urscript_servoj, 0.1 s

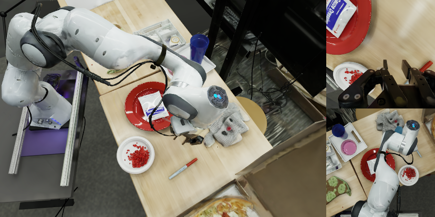R joints 0 33 -26 -87 7 104 95, 586 -247 76, -25 0 -97, 82 -52 -21, 35. Camera 504 -529 915, 3 45 -89, 100 -7 -1
servoj([-0.0056, 0.5722, -0.4521, -1.5176, 0.1296, 1.8185, 1.6511])
rq_move(153)

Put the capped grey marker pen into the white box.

servoj([-0.0421, 0.5449, -0.4879, -1.5784, 0.2025, 1.9306, 1.7573])
